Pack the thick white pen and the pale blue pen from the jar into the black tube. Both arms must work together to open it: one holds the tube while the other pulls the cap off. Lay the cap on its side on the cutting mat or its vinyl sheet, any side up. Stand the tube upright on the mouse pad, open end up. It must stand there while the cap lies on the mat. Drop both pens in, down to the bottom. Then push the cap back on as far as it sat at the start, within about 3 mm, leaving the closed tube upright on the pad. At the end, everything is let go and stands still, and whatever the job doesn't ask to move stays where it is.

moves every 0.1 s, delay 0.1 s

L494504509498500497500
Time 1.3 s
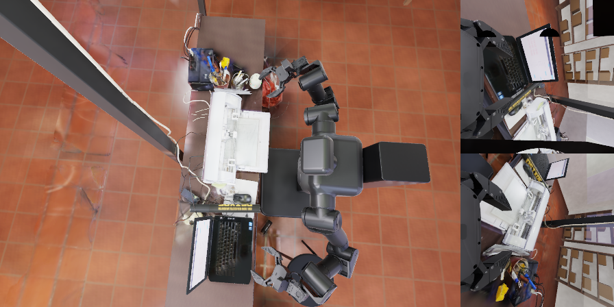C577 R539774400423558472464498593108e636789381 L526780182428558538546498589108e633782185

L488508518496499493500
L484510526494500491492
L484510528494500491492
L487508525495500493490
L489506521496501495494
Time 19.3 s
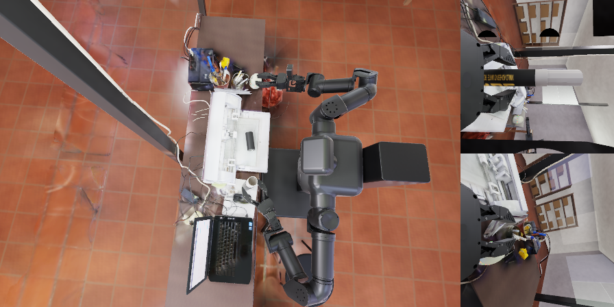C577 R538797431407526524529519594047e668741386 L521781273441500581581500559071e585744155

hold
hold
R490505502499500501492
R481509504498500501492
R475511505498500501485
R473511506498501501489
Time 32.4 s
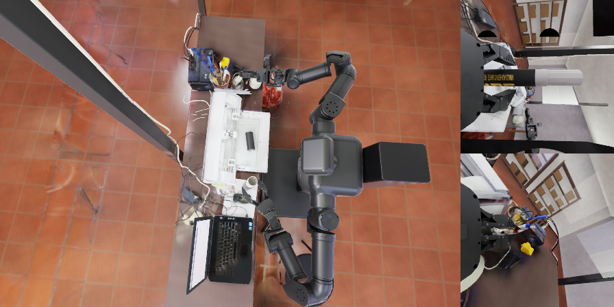C577 R513806449414538535550545574011e642740411 L521781273441500581581500559071e585744155

R500501500500500500489
R500501500500500500489
R500500500500500500489
R505490503
R510481505
R516468511
R519460513
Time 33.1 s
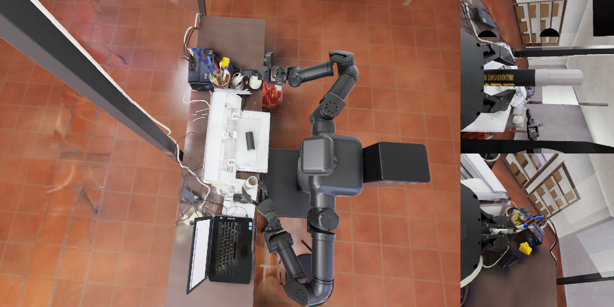C577 R516800450414538534550545574011e647737408 L521781273441500581581500559071e585744155

R520455515
R520455514
R515454501502497500490
R511453489503493500490
R500458467504488499490e512471486
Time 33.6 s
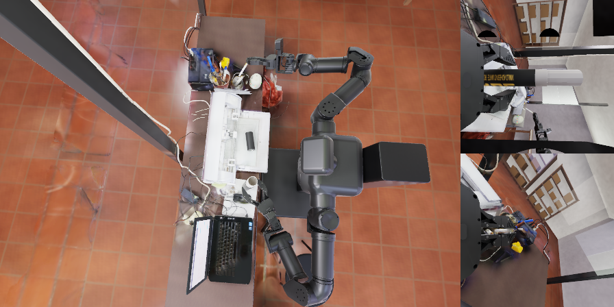C577 R524777451412538530546544577011e657727401 L521781273441500581581500559071e585744155

R492464452506484498490e507471489
R488469441506482497490
R489469442506482498490
R488468441506482498490
R488468442506482498490
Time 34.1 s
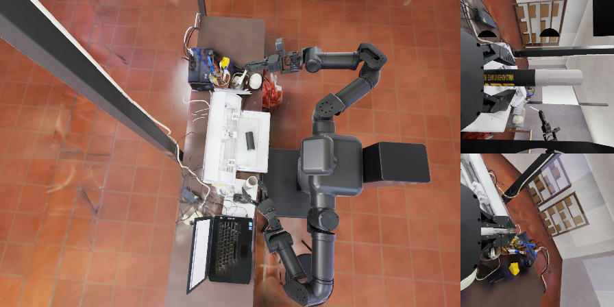C577 R519761424408539506521535591011e660716397 L521781273441500581581500559071e585744155

R487467442507482498490
R487468442507482498490
R488469439506481498490e489479503
R490469440506481499490e487478504
R493471439507481499490
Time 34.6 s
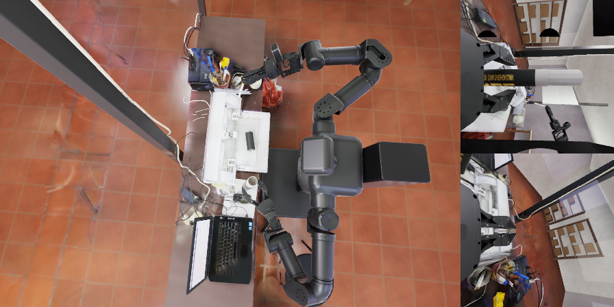C577 R513745393412543480490525596011e656708398 L521781273441500581581500559071e585744155

R494471438506481499490
R496471438506481499490
R498470439506481500490
R501471439506480500490
R502471439506480500490
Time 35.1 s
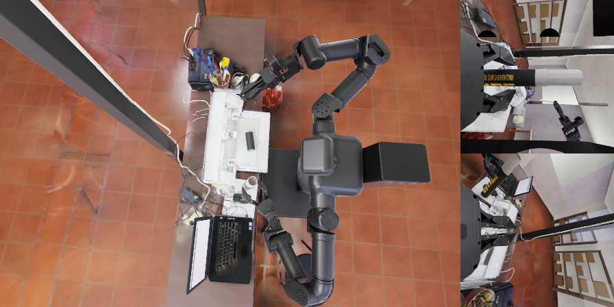C577 R512730362424547456458517589011e646701402 L521781273441500581581500559071e585744155

R504472438506480501490
R507473438506480501490
R510474438505480501490
R511475438505480501490
R512477438505480501490
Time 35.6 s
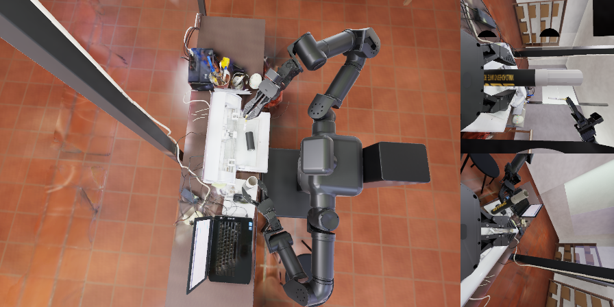C577 R516716330442551436429508570011e630691405 L521781273441500581581500559071e585744155

R513478438505480501490
R513478438505480501490
R513478439505480501490
R512480439505481501490e469465471
R511481439505482501490e467468469
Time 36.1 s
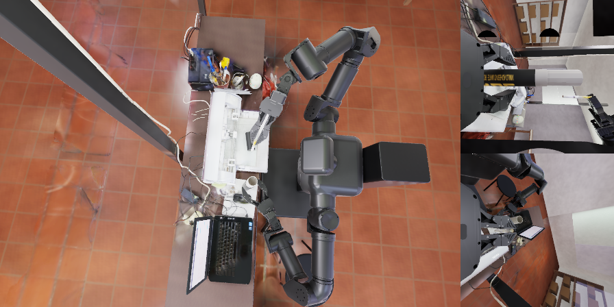C577 R524703299466555424409501541011e617674395 L521781273441500581581500559071e585744155

R507487445504486500490
R502494451503490500490
R498500458502494500490
R496503461501496500490
R494505465
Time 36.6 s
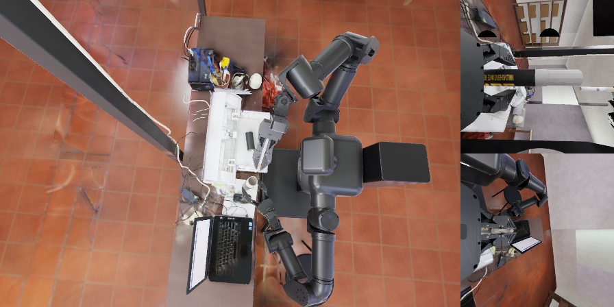C577 R525699275479558421403499525011e606663381 L521781273441500581581500559071e585744155

R493506468
R496505481e486496489
R499503494e491500499
hold
hold
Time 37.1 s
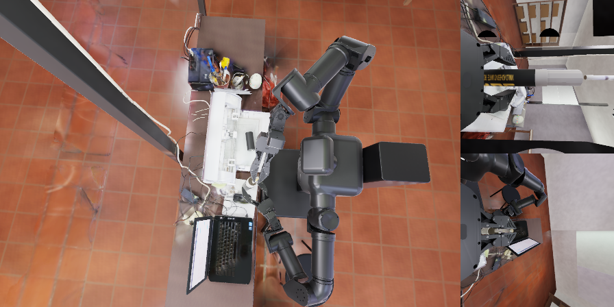C577 R523701267480558421403500525011e601660375 L521781273441500581581500559071e585744155

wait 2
R500509500
R500517500
R501528500
R500532500
R501533501
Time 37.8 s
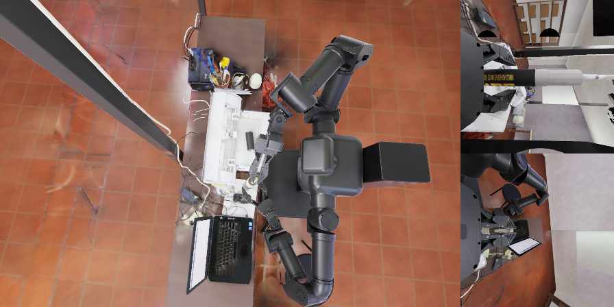C577 R523710266479558421403499525011e599661377 L521781273441500581581500559071e585744155

R501530501
R501518500500499499524
R501507500500499499524e494503504
R500500500500500500521
R501500500500500500508
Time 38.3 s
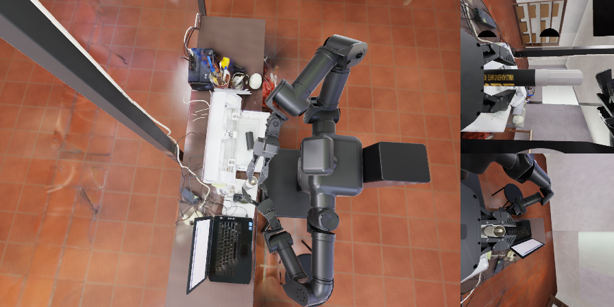C577 R523717267480559421403499524032e596662379 L521781273441500581581500559071e585744155

hold
hold
hold
hold
hold
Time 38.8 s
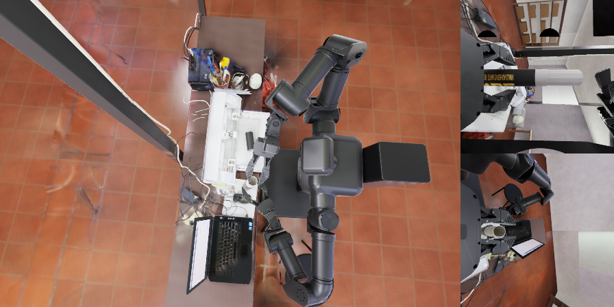C577 R523717267480559421403499524034e596663380 L521781273441500581581500559071e585744155

R499505511503499500500
R497510521505499499500
R494518536508498499500
R494525545511497500500
R494530550512497499500
R496534551513497499500e497513520
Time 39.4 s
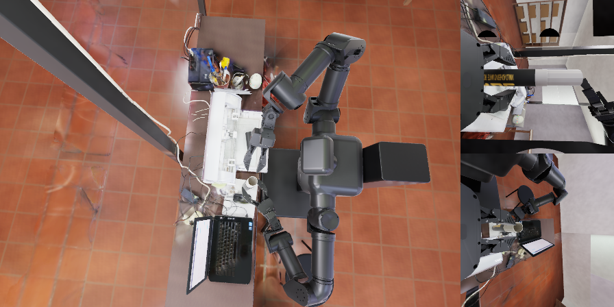C577 R522728285485571431402497518034e596666385 L521781273441500581581500559071e585744155

R497538550513497499500e494514520
R499540547512496498500
R501543545513496497500
R502545544513496498500
R503548541513496498511
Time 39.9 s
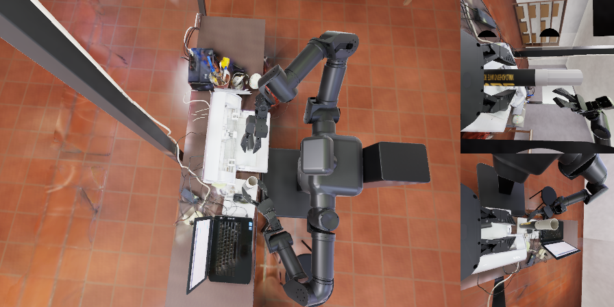C577 R521748310490586450401494509034e594671392 L521781273441500581581500559071e585744155

R505550539513497497511
R506553537514496497515e485511509
R507554535514496498510e482512509
R509555530513496498513
R511556529513496497510
